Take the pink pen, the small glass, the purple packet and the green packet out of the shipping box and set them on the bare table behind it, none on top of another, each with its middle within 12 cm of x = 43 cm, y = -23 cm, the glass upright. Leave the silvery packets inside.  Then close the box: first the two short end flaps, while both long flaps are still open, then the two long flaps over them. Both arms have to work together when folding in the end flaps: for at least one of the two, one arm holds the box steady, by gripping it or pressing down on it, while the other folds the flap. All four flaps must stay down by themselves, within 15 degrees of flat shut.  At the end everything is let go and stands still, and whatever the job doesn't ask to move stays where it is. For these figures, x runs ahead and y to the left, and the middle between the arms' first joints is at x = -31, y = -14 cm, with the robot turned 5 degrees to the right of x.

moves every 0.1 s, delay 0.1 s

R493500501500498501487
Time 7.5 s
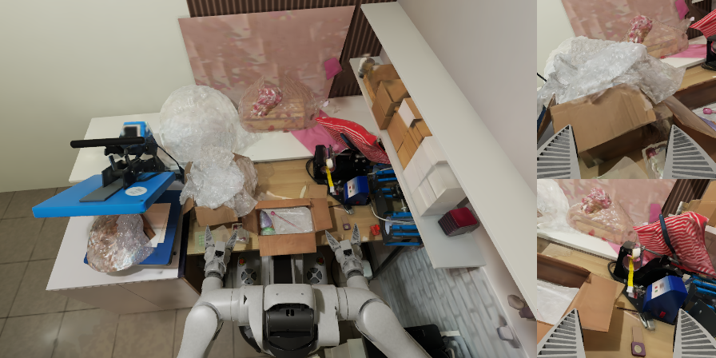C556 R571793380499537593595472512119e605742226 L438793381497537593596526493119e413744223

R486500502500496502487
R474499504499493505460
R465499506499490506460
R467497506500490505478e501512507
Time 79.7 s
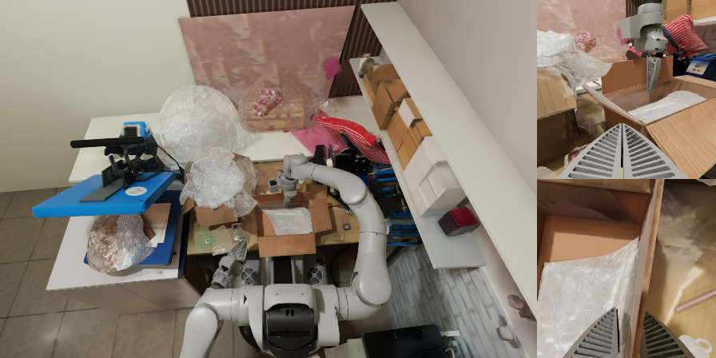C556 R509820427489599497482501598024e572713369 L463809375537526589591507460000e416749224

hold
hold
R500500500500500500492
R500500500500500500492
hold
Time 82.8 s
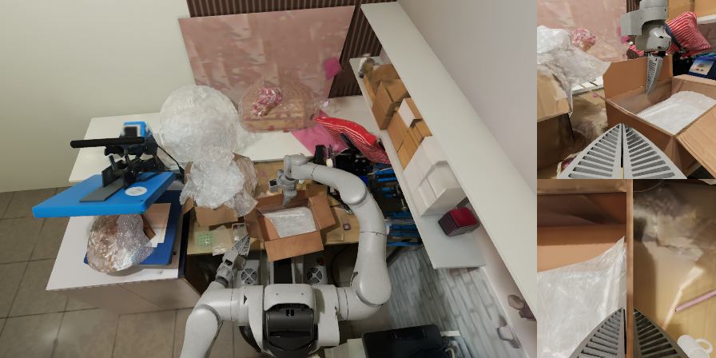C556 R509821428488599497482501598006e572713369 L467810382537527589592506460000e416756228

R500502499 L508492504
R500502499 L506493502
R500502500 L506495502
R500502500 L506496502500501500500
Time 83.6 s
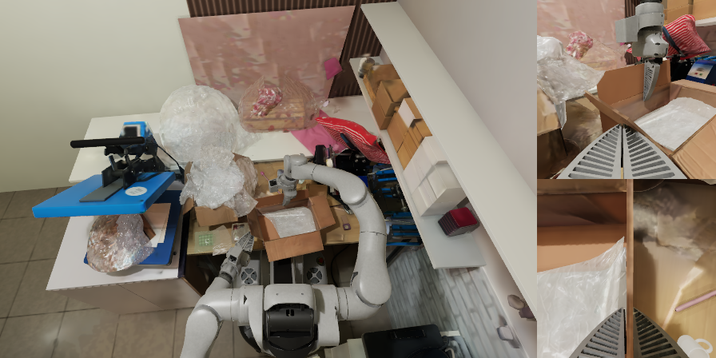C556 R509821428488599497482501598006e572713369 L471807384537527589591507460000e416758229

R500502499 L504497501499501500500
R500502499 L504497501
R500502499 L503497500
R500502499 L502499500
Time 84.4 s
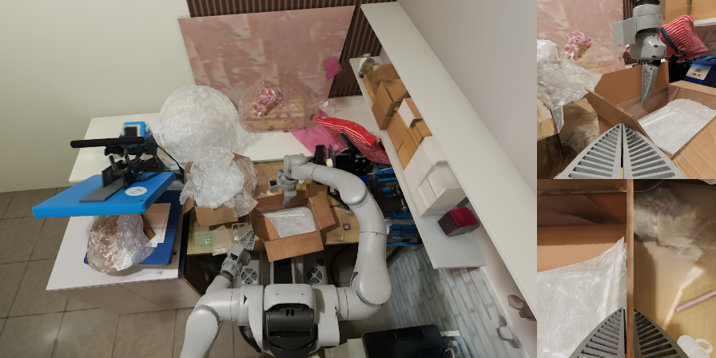C556 R509821428488599497482501598006e572713369 L473805384538527588591507459000e416759230

R500502499
R500502499
R500502499
R500502499
R500502499
R500502499
R500502499
R500502499 L505497501499503500500
R500502499 L511493502498506501500
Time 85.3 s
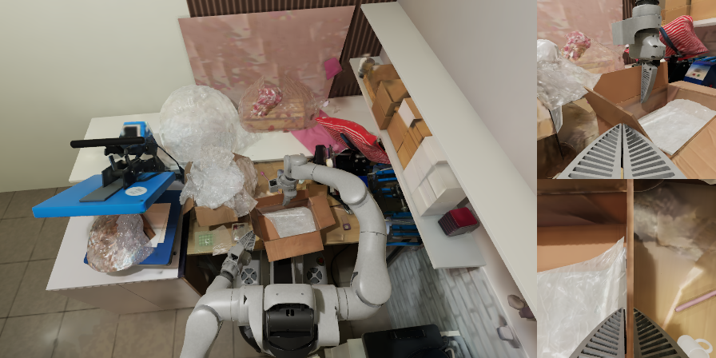C556 R509821428488599497482501598006e572713369 L473805384539528588591506458000e415759231

R500502499 L520488504496510501500
R500502499 L527486505495512501500
R500502500500502500494 L528490508496514502500
R501501501500503500494 L526494510496515502500
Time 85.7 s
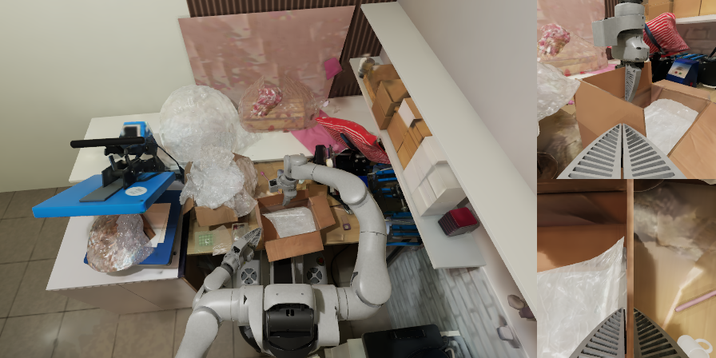C556 R509821428488599497482501598006e572713369 L481803386550534580584503446000e410762238

R502500502500505500494 L519499512497514501500
R502499503500506500494 L514503513498513501500
R503500504500506500494 L508509512497513502500
R502500504500506500494 L505511511497513502500
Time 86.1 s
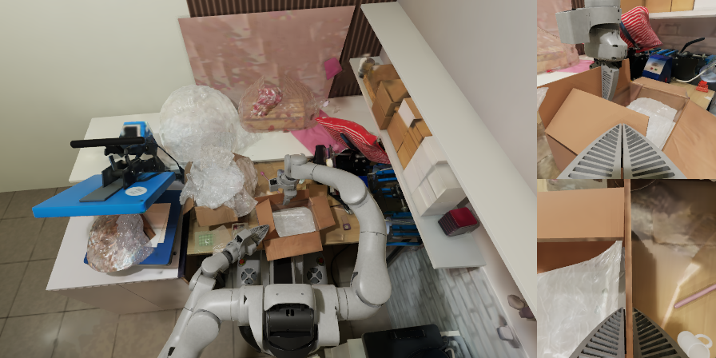C556 R510821428488599498487501599006e572713369 L489804389564538566572500430000e402767253

R501500503500505500494 L501507509499508501500
R500500502500504500494 L500507507500506501500
R500500502500504500494 L503507504499507501500
R500500502500503500494 L502507505499507501500
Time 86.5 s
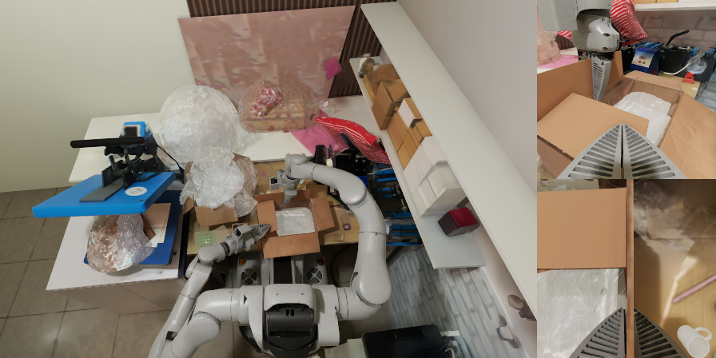C556 R511821429489599498492501600006e571714369 L491808392571541557563499422000e398768264

R499500502500503500494 L501505505499505501500
L500504504500504500500
R500500501 L500504502500504500500
R500500501500502501494 L500504502499504500500
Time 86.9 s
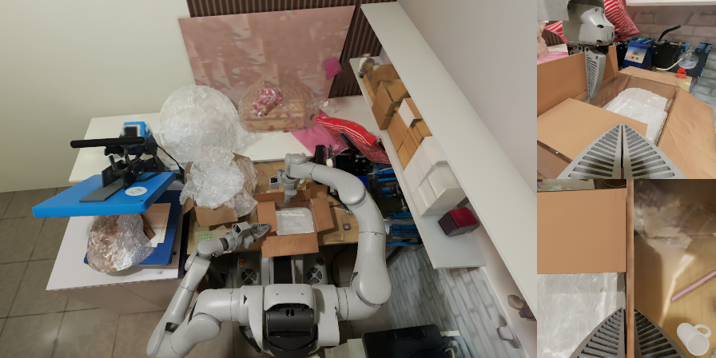C556 R511821430489599499495501600006e571714369 L491811393575543551557498418000e396768270

R500500501500503501494 L500503502499503500500
R500500501 L500503503500503501500
L501502501
hold
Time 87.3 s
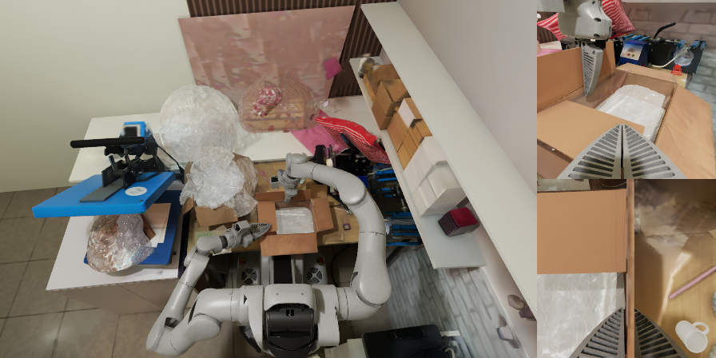C556 R511821431488599499497500600006e571714369 L491812394576544548554498416000e395768274

hold
hold
hold
hold
hold
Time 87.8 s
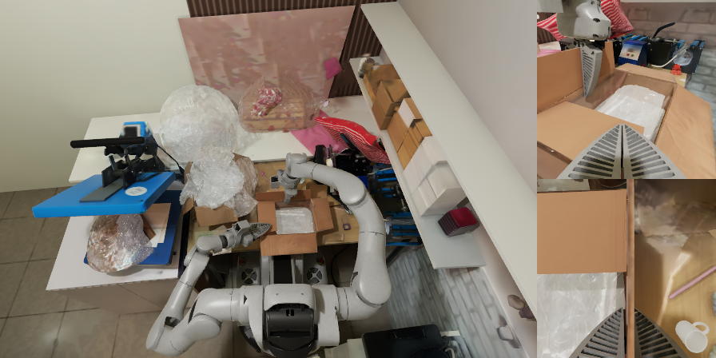C556 R511821431488599499497500600007e571714369 L491812394576544547553498415000e394768275

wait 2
R500502499 L503495499497502501500
R500504499 L507489498495502503500
R500503500 L518482498493503505500
R500503499 L528480497491504506500
R500502499 L525480500493504506500
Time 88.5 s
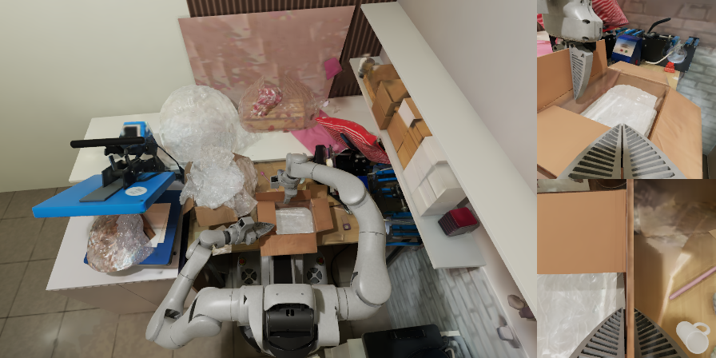C556 R511821431488599499498501600006e571715369 L497809392576551540550492414000e393768283

R500502500 L525486502495503505500
R500502500 L531492502495502505500
R500502499 L535492501495502504500
R500502499 L524490503498501502500
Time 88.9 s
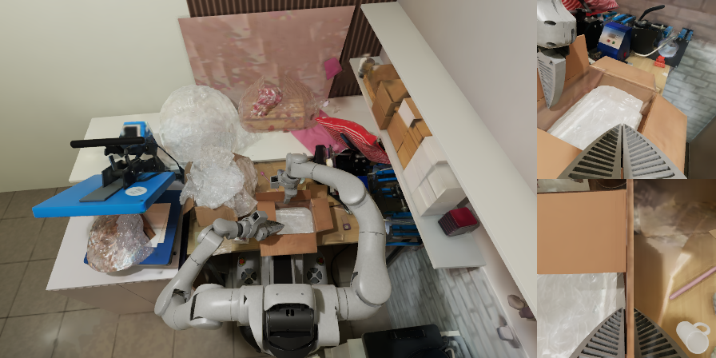C556 R511821431488599499498501600006e571715369 L509807391573561530547487413000e396770302

R500502500 L525491503497501502500
R500502500 L532496498495502504500e510486551
R500502499 L537493500495503504500e503468561
R500502499 L521496506497501504500e499470546
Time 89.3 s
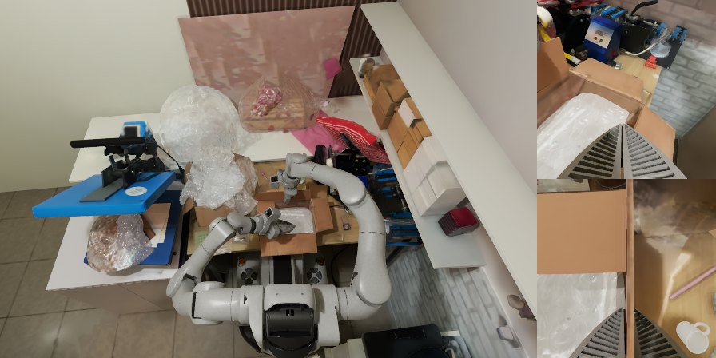C556 R511821431488599499498501600006e571715369 L522805388573565524544482412000e402770318

R500502500 L521495508497500505500e507471548
R500502500 L529494506496501505500
R500502499 L533491508496502504500
R500502499 L524491506498501502500
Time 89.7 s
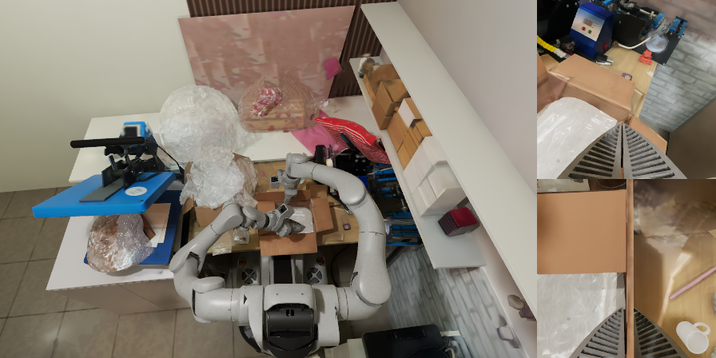C556 R511821431488599499498501600006e571715369 L533806388569571517544478413000e406760336

R500502500 L524495503498497501500
R500502500 L531502496495494501500e525498520
R500502500 L535502495495493501500e524493521
R500502499 L530500502497487499500
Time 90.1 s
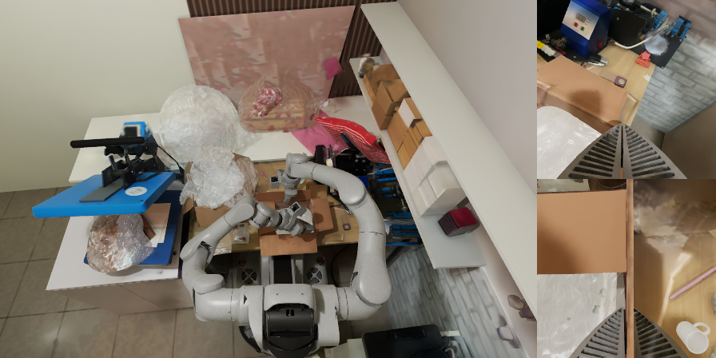C556 R511821431488599499498501600006e571715369 L544807387566574516549474416000e416759346

R500502499 L528503499497483497500
R500502500 L524508492496482496500e511517493
R500502500 L521509490496482495500e510518491
R500502500 L516507495498480495500
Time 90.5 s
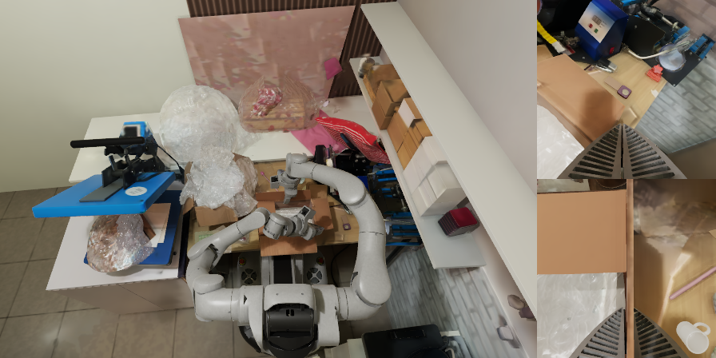C556 R511821431488599499498501600006e571715369 L554809387563572528566470431000e422761348

R500502499 L516509493498480496500
R500502499 L513504500499480496500e517413560
R500502500 L509498514500477496500e550385570
R500502500 L508499518501473496500e589377562
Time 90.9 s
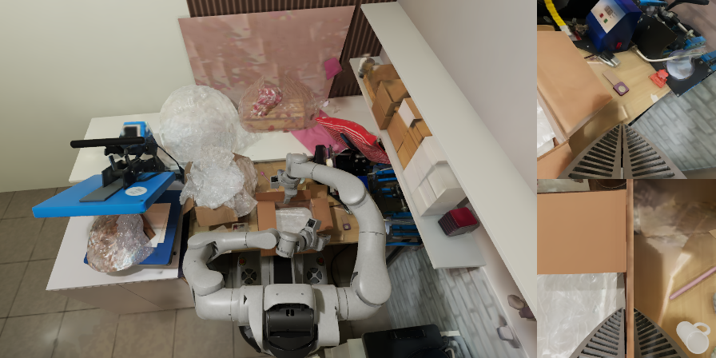C556 R511821431488599499498501600006e571715369 L561815380559572537577463448000e427752355

R500502500 L507502519501470496500e621381543
R500502499 L503508521502467497500e643392518
R500502499 L499514525503464498500e650413494
R500502500 L499518534505464499500e637442477
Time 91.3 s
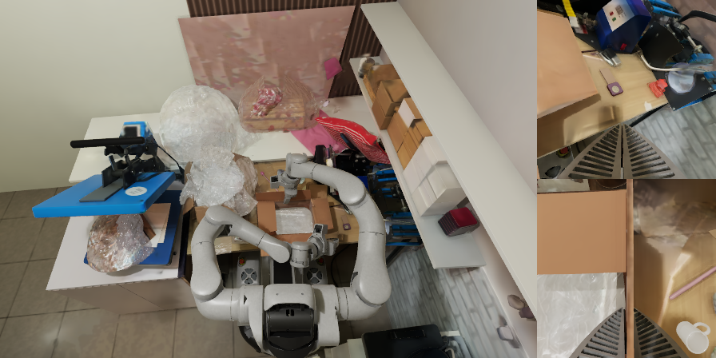C556 R511821431488599499498501600006e571715369 L570816376555571543583455468000e451729367

R500502500 L502519539506465499500e618470466
R500502500 L506516542507475499500e578489471
R500502499 L514510533505489498500e535502484
R500502499 L511512526
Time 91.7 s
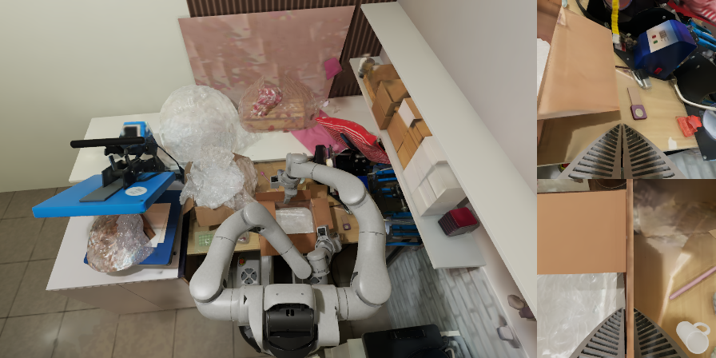C556 R511821431488599499498501600006e571715369 L571823389538568562589455495000e482719362

R500502500 L507517524
R500502500 L503503516
R500502499 L500488508
R500503499 L496474504501499500500e502472501
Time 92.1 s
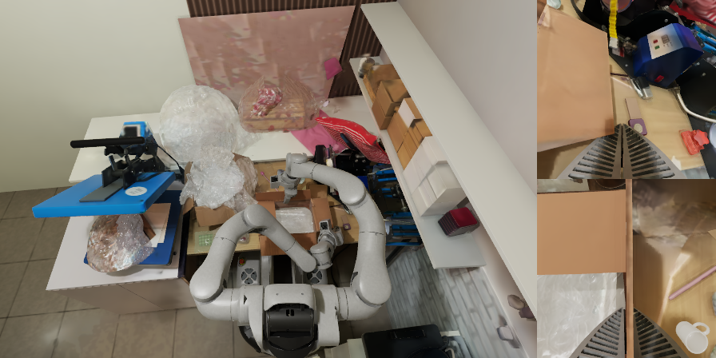C556 R511821431488599499498500600006e571715369 L574825396538568563589455496000e482720362

R500503498 L492468503e503466499
R500503498 L487466501502498500500
R500502498 L481468501502498500500
R500502497 L476473500502498501500
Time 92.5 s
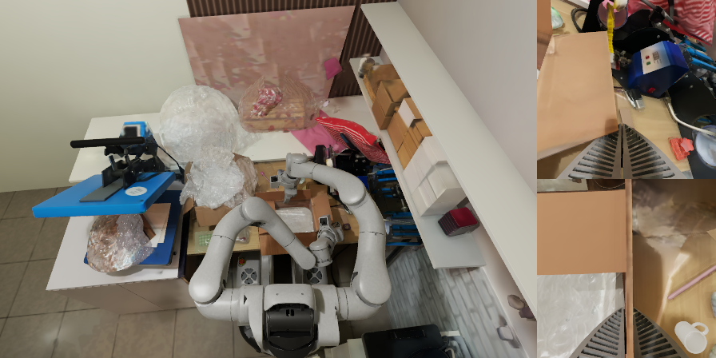C556 R511821431488599500498500600006e571715369 L571813396537567564589454496000e481709362

R500502498 L474474501e493468499
R500502498 L471477501502500501500e490467499
R500502498 L470478502503501501500
R500502498 L467484502503503502500
